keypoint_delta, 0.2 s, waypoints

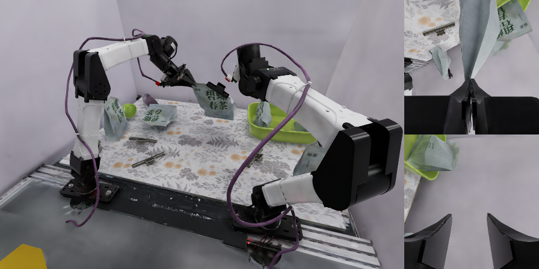R 256 235 606, 58 25 77, 24 -96 13, 48. L -34 303 786, 65 75 11, 38 -44 81, 0. Camera 576, 0 57 82, 100 1 0

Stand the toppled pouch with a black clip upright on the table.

R504492502502494502501502498 L459530539460536458466521461
